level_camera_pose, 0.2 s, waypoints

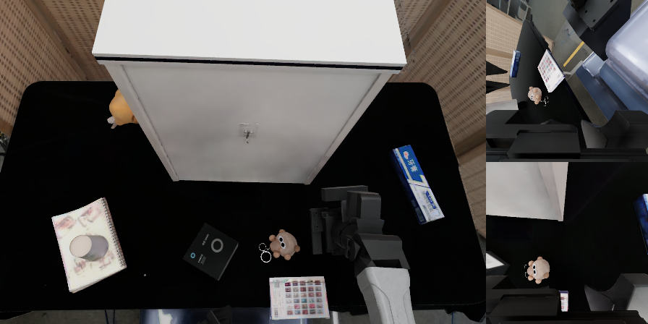R 232 776 98, -4 93 36, 100 1 8, 74. L -31 828 -70, 64 72 26, -47 64 -60, 59. Camera 906, 2 93 36, 100 -3 0
R558694275496593536600501508074 L492707232564572526453564440059

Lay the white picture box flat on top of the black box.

R559695273499595531600500505074 L505716232580558519449581471059
